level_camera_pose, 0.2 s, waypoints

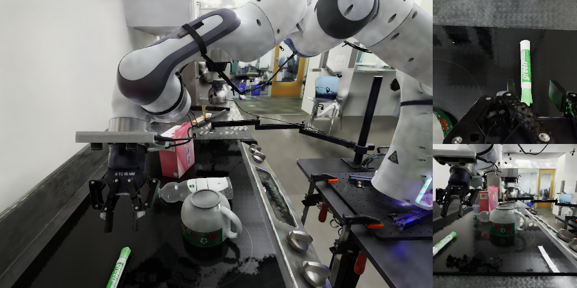R -188 321 319, 3 77 -64, -100 -2 -7, 48. Camera 403, 0 40 91, 100 0 0
R453580330503577436400498493048

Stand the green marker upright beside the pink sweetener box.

R452583327504572431400500495048
